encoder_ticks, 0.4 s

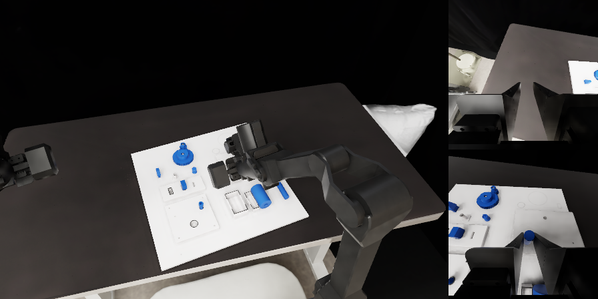R joints 12 98 48 5 1 0, 422 -166 53, 70 13 -70, 19 -98 0, 13. L joints 10 82 74 -45 -1 -2, 370 318 201, 58 12 -81, 21 -98 1, 22. Camera -122 -4 708, 67 -16 -72, -23 -97 0
2179,3165,2593,2110,2054,2050,13,2163,2984,2886,1533,2038,2024,22

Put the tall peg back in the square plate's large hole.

2180,3173,2593,2111,2057,2052,6,2163,2984,2886,1533,2038,2024,22
